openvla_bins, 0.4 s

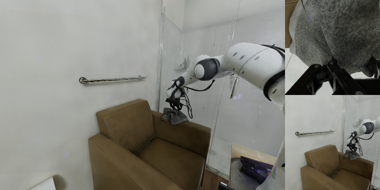R 357 168 1069, 16 89 43, -71 -20 67, 50. Camera 399, 2 -98 -21

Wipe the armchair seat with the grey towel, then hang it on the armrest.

128 128 128 128 129 127 43
